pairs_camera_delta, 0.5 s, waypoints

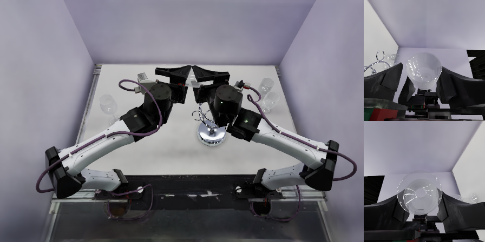R 51 -155 719, -20 -82 53, 0 55 84, 68. L 12 -151 724, 26 -79 55, 5 -56 -83, 86. Camera 957, 3 -51 -86

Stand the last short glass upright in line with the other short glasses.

R: grip=-14 | L: position x=-2 y=-6 z=-4 rotation rx=+0.9 ry=+0.9 rz=-0.1 grip=+1
